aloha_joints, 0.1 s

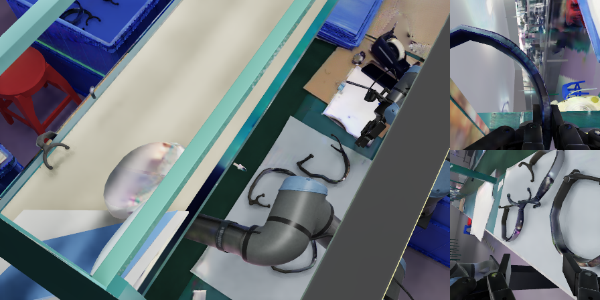R joints -118 -84 -144 -73 151 -53, 257 -274 151, 19 89 -42, 22 -45 -86, 54. L joints -82 -137 -68 23 121 91, 890 377 396, 78 62 -3, -5 2 -100, 12. Camera 294 561 1555, 23 -36 -90, -85 -53 0
[-1.435, -2.392, -1.182, 0.406, 2.103, 1.587, 0.14, -2.061, -1.470, -2.509, -1.268, 2.637, -0.921, 0.62]

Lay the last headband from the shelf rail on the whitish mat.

[-1.437, -2.395, -1.176, 0.405, 2.105, 1.587, 0.00, -2.061, -1.470, -2.509, -1.268, 2.637, -0.921, 0.62]
